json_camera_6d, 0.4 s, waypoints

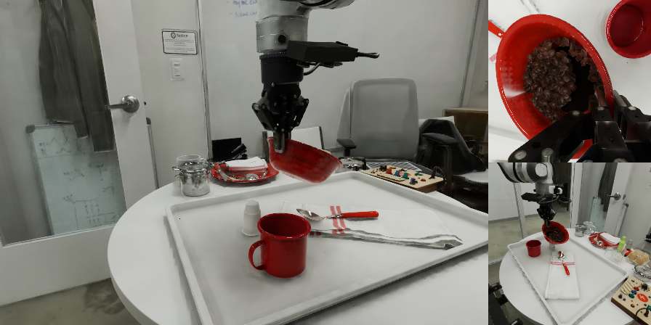R 72 -34 520, 5 96 28, -78 21 -58, 7. Camera 311, -3 -97 -26
{"arm": {"position": [0.072, -0.034, 0.520], "rotation": [0.620, 0.193, -0.761, -0.783, 0.212, -0.584], "gripper": 0.007}}

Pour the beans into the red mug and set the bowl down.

{"arm": {"position": [0.040, -0.039, 0.456], "rotation": [0.628, 0.186, -0.756, -0.775, 0.065, -0.628], "gripper": 0.000}}
